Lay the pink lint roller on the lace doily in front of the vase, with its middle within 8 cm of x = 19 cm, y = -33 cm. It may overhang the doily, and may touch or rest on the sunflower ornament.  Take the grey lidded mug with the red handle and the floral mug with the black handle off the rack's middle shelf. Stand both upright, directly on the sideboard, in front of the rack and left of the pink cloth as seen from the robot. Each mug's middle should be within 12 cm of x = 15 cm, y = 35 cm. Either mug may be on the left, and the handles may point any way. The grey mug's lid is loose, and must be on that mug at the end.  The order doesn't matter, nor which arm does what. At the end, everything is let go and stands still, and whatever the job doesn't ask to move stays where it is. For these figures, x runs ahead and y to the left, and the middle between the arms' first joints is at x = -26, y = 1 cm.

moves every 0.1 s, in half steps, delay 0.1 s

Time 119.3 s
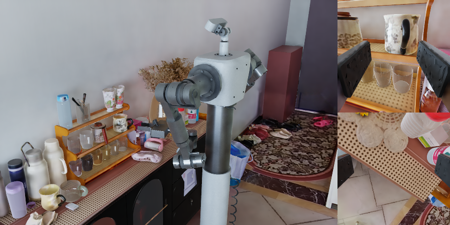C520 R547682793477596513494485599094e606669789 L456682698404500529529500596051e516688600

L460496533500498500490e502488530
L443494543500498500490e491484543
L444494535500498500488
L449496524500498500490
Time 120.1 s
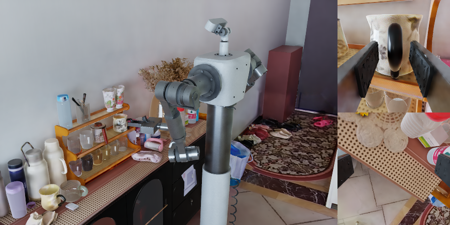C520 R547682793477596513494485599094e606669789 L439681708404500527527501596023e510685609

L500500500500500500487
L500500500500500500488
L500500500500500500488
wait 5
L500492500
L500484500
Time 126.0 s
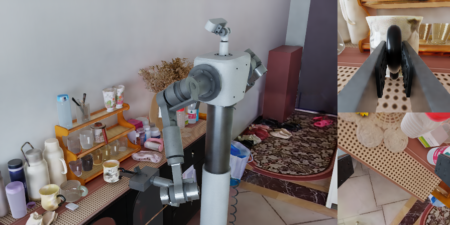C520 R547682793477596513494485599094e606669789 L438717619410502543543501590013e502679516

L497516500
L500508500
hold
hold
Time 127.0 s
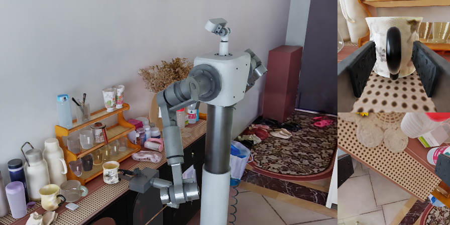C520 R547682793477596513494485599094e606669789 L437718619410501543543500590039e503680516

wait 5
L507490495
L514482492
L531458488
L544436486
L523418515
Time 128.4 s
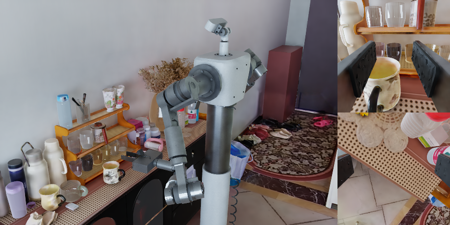C520 R547682793477596513494485599094e606669789 L440692628410501543543502590039e505680517

L444450597507524495506e438512534
L446464586506522498505e438506530
L452474574504518499500
L467484550502512499500
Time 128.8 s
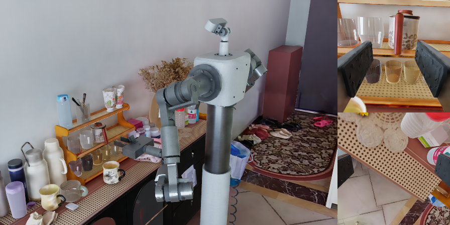C520 R547682793477596513494485599094e606669789 L428682650418501557557495582047e495684526

L479490530502506499500
L490496514
L498498504
hold
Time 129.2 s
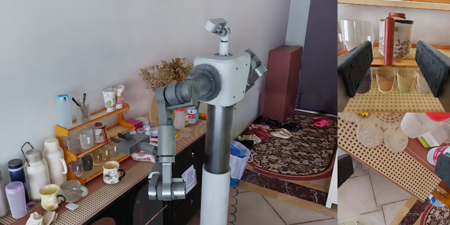C520 R547682793477596513494485599094e606669789 L425680653419501559559494581047e489684528

hold
L486502505500504500500
L474502511
L450500523500508500500
L431502534500514500500
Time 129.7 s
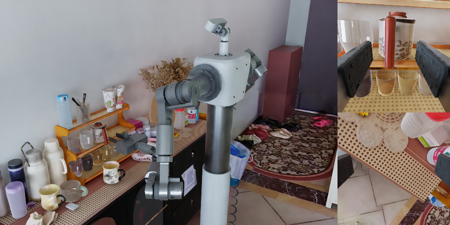C520 R547682793477596513494485599094e606669789 L420681657422501562562494578047e483682529

L435500536500508503491
L448498534500502503491
L465498527
L477498519
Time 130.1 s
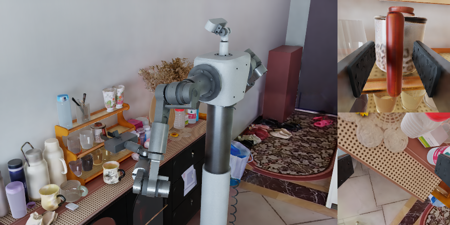C520 R547682793477596513494485599094e606669789 L408681663424500565565496576040e473680532

L490498510502500499468
L497498502502500499468
L500500500500500500488e491496501
L500500500500500500490
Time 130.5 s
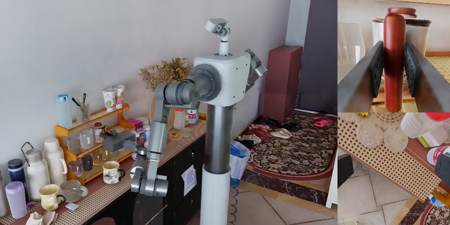C520 R547682793477596513494485599094e606669789 L407681664424500565565495576019e471680534

L500500500500500500490
L500500500500500500490
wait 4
L500490500
L500478500
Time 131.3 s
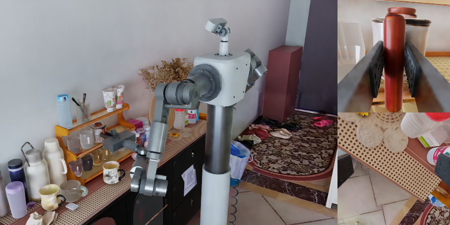C520 R547682793477596513494485599094e606669789 L407681664424500565565496576019e471680534

L500474500
L500474500
L500484500
L500494500
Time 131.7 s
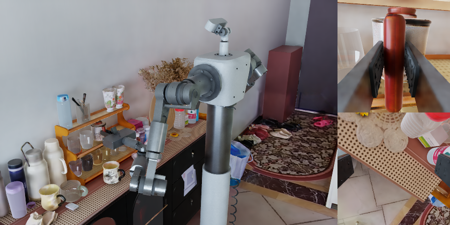C520 R547682793477596513494485599094e606669789 L407677665424501565565495576019e470679534

hold
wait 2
L507494495
L513488491500498500490
L528492485500492500490
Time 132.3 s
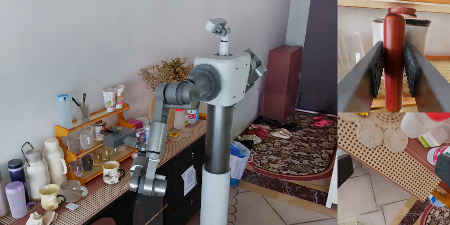C520 R547682793477596513494485599094e606669789 L408676664424501565565495576019e472680535

L539498482500486500490
L543502481500484500490
L543500481502484499490
L550496477502482499490
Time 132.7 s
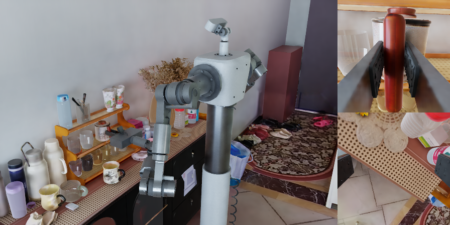C520 R547682793477596513494485599094e606669789 L417676659417501556556496583019e485686538

L559490475500478500490
L579492466499474498490e638532542
L596494456502472499490e661522540
L603510451502470499490
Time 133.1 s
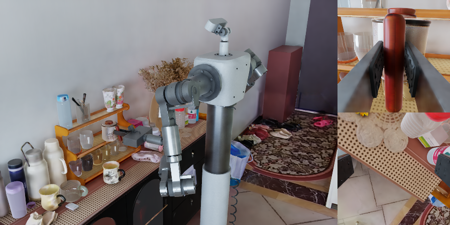C520 R547682793477596513494485599094e606669789 L430673653409500542542497591019e504691544

L603524451499472498490
L582560464499484498490
L563594477e555484473
L541610485e533488477
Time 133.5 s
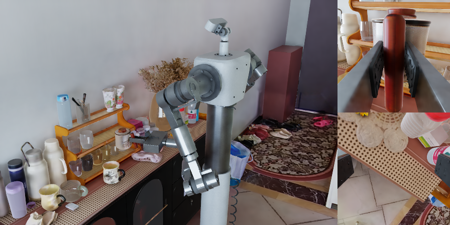C520 R547682793477596513494485599094e606669789 L451685644404501527527495596019e528690547

L527614490
L512602496
L503592498
L502568499
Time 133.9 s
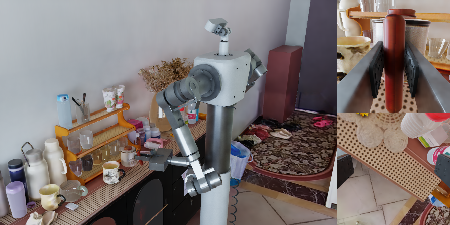C520 R547682793477596513494485599094e606669789 L456709642404502527527496596019e529690545

L500548500
L500530500
L500520500
L500516500
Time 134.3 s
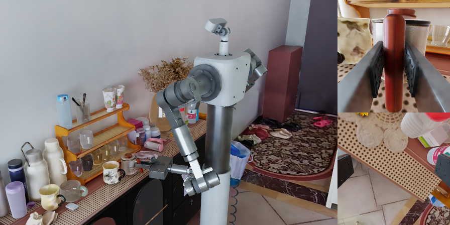C520 R547682793477596513494485599094e606669789 L456717642404502527527496596019e528690548

L498514501
L500508500e510498503
Le510498500
hold
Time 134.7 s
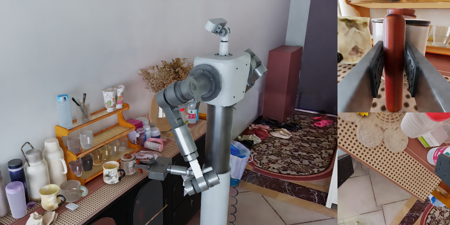C520 R547682793477596513494485599094e606669789 L455717643404500527527496596019e528690549

hold
hold
L500502500500500500509
hold
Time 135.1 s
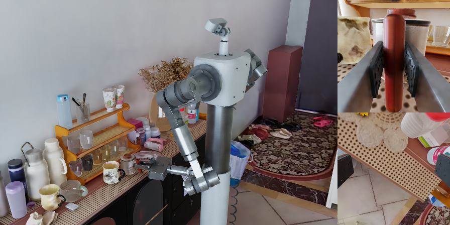C520 R547682793477596513494485599094e606669789 L455717643404500527527496596019e528690549

hold
hold
hold
L500500500500500500514
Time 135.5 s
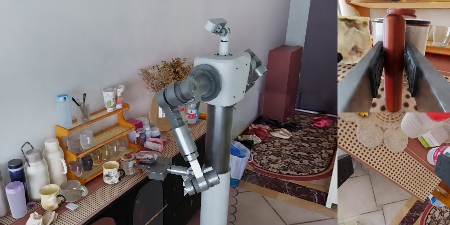C520 R547682793477596513494485599094e606669789 L455717643404500527527496596019e528690549

hold
L500500500500500500491
L500500500500500500487
hold
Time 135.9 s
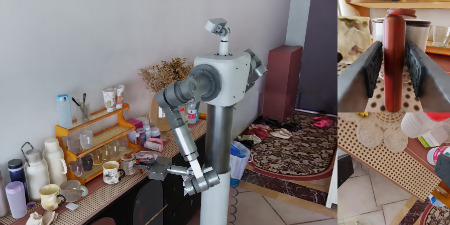C520 R547682793477596513494485599094e606669789 L455717643404500527527496596022e528690549

hold
hold
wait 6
L500500500500500500520
L500500500500500500520
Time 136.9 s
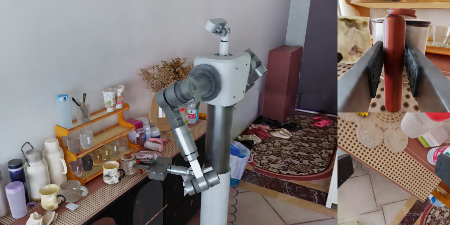C520 R547682793477596513494485599094e606669789 L455717643404500527527496596036e528690549

hold
hold
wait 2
L508496497
L515492494
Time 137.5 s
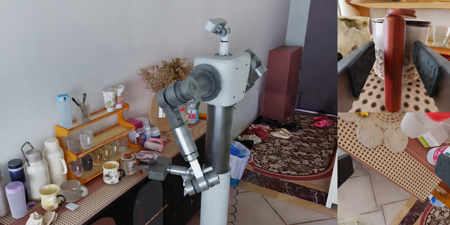C520 R547682793477596513494485599094e606669789 L455718642404500527527496596041e528690549

L532482490
L550472487
L556470485500500500508
L556472485500500500508
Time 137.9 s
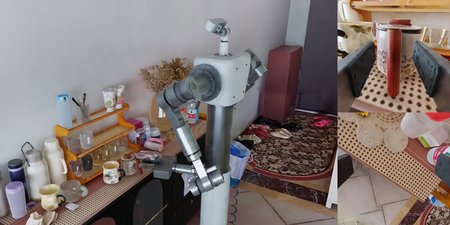C520 R547682793477596513494485599094e606669789 L463713640404500527527496596044e533689546

L539480489
L523488494e535486490
L510494497e525490494
hold
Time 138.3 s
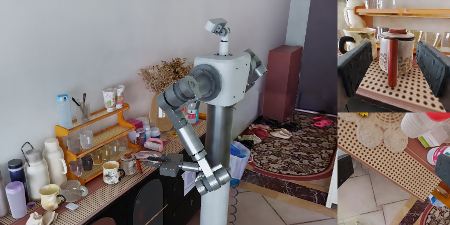C520 R547682793477596513494485599094e606669789 L471709638404500527527496596048e540686544

hold
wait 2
R491506491500496503500
R483510483497492507500
R463520465493484515495
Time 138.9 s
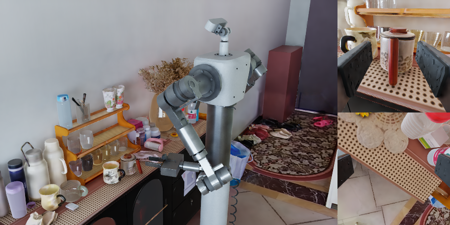C520 R546683792475596512492485599094e608671787 L471709638404501527527496596048e541686543

R443530447492478520495e536528472
R430540432490472527493e548534461
R420546422488466531494
R419548420488466531492
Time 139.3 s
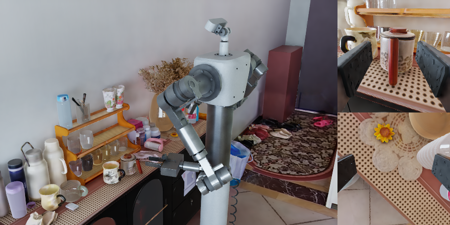C520 R530690778455589498473488596086e616678779 L471709638404501527527496596048e541686543

R418548419488466531493
R419546418486466529492
R419546418486466529494
R418546419486468532492
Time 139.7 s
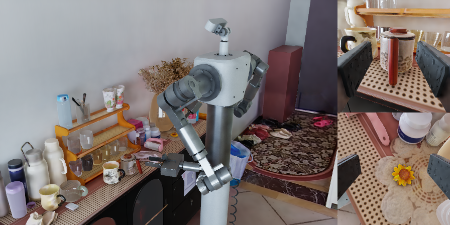C520 R512700761438575476451487586076e622685767 L471709638404501527527496596048e541686543

R419546420486468532493
R430540430489470525494
R437532439489476523495
R455520458492484516500
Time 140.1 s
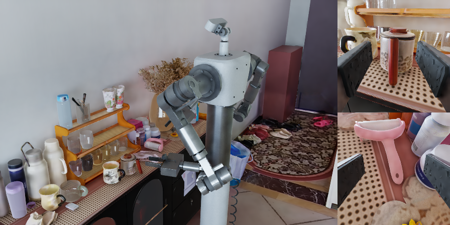C520 R498709747433560457436482575067e621688759 L471709638404501527527496596048e541686543

R474510474494490509500
R489504488498496504500
hold
hold
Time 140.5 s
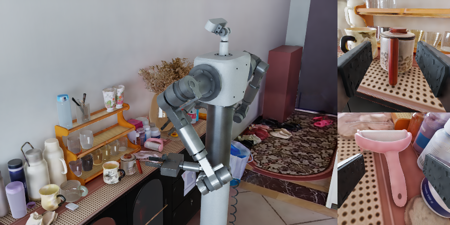C520 R493711742432555451433481572066e617688756 L471709638404501527527496596048e541686543

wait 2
R493510500500494503500
R488520497500490503500
R477540492497484502494
R467558489496476505494
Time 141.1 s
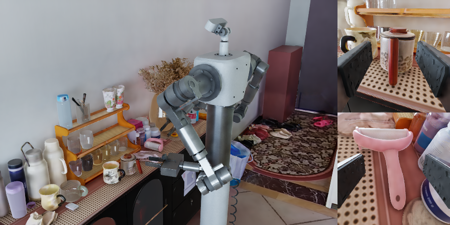C520 R490716741435553445428480566063e613688757 L471709638404501527527496596048e541686543

R472552488500484500495
R482544488504492495500
R491534491505496497500
R494524495505500497500
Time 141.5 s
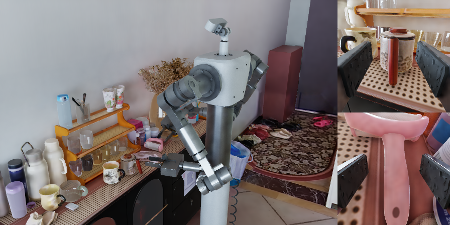C520 R486726739441555441422480559059e606686758 L471709638404501527527496596048e541686543

R498512497503500498460
R500502500500500500460
R500500500500500500473
R500500500500500500473
